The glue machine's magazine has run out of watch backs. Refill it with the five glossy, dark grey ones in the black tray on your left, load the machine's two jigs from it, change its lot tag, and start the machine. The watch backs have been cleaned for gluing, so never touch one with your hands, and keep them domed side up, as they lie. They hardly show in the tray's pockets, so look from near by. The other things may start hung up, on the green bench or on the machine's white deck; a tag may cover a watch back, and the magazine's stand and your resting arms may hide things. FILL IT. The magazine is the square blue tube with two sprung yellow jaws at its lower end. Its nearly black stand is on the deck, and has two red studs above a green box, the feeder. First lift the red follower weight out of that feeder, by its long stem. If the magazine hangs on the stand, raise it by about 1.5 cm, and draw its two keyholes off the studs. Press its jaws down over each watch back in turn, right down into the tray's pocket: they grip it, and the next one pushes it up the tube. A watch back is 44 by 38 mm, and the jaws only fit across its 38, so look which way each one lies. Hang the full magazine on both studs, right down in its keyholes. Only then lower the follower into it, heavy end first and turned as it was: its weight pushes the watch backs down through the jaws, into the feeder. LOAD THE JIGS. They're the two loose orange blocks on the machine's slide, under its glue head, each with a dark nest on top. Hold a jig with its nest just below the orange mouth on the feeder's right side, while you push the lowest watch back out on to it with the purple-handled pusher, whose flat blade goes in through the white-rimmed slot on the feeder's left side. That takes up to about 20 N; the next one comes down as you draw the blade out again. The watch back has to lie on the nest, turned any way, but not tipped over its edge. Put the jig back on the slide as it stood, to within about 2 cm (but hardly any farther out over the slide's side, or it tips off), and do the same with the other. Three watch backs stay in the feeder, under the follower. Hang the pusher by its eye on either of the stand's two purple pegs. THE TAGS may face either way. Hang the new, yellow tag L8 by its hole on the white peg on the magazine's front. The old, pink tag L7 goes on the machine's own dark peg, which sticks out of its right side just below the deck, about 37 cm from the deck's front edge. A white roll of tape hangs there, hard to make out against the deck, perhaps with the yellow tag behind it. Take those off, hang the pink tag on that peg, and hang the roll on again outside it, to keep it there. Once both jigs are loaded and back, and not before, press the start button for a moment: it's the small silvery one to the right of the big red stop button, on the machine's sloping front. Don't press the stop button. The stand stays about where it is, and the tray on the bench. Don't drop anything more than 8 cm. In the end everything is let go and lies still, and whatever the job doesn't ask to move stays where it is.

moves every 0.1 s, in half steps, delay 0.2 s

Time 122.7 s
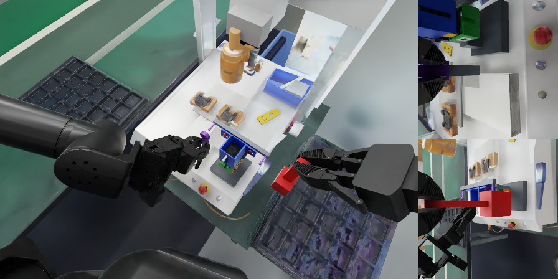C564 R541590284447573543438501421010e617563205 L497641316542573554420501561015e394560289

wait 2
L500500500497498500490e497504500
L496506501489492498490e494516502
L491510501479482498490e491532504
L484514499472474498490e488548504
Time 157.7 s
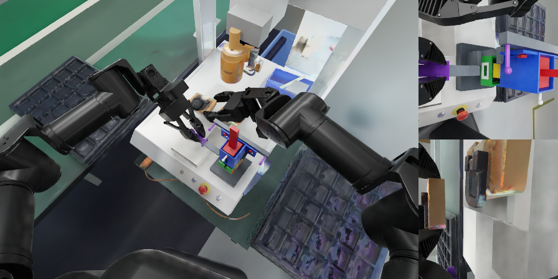C564 R499653358430559541449499414065e582596261 L494655327560565453439500421016e402612289

hold
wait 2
R501510509
R503518518
R502522520
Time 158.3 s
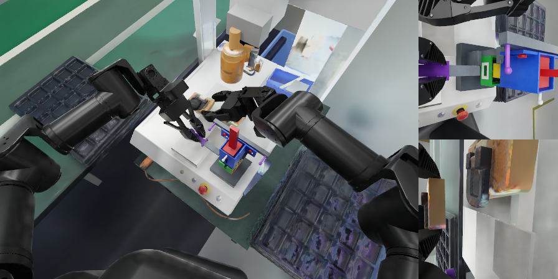C564 R498653359431559541449500414065e580596263 L494655327560565453439500421016e402612289

R504524519
R505524521
R502520513
R501520512
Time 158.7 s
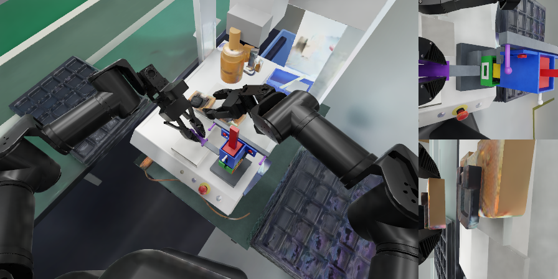C564 R499656362431559542449501414065e577597264 L494655327560565453439500421016e402612289

R500522514
R502526516
R502526516
R503524515
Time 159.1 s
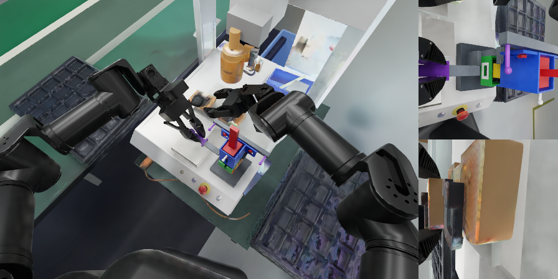C564 R500660366431559542449501414065e572599266 L494655327560565453439500421016e402612289

R503520510
R501514504
R497510500
R496508498500500500514
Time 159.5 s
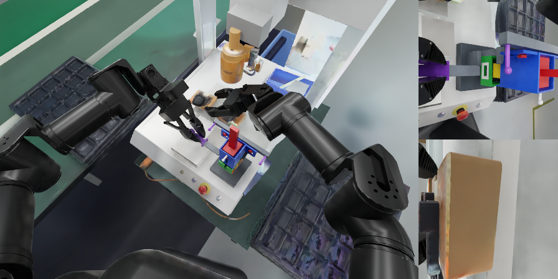C564 R501663369431559542449500414065e568600267 L494655327560565453439500421016e402612289

R498506497500500500514
R498504497500500500512
R498504497499500498506
R499504498
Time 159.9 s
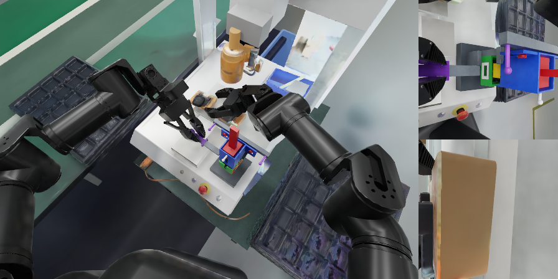C564 R501664369431559542448501414075e567601267 L494655327560565453439500421016e402612289

hold
hold
hold
R505492494
